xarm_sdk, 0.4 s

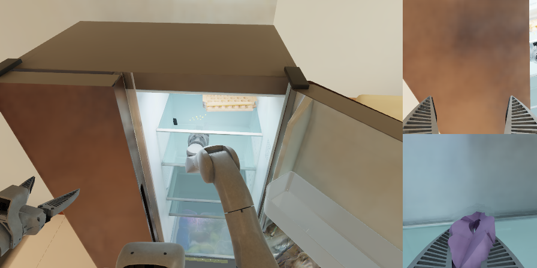R 844 -81 30, 95 -7 -32, -10 -99 -8, 47. L 248 331 284, 93 0 -36, -11 -96 -26, 119. Camera -197 -103 851, 78 2 -63, 2 -100 0
right.set_servo_cartesian([844.1, -81.2, 29.9, -165.4, -70.9, -19.5])
right.set_gripper_position(335)
left.set_servo_cartesian([247.8, 330.9, 283.9, -143.8, -63.4, -39.5])
left.set_gripper_position(843)

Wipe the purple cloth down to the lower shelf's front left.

right.set_servo_cartesian([832.7, 8.1, 26.0, -165.8, -70.4, -10.9])
right.set_gripper_position(46)
